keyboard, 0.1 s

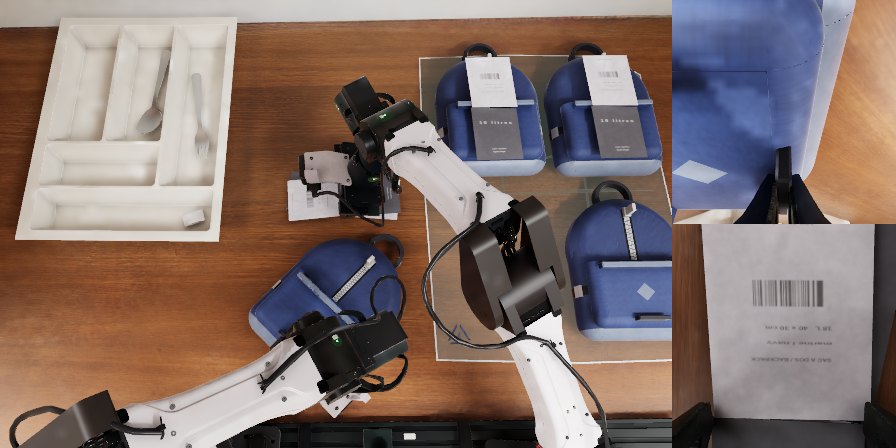R 1 878 355, -33 94 -3, -7 1 100, 73. L -77 808 96, -31 91 29, -70 0 -72, 6. Camera 896, -2 95 32, 100 2 0

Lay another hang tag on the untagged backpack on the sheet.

R> d6 r20 s5 e4 l1 x5 L> x6
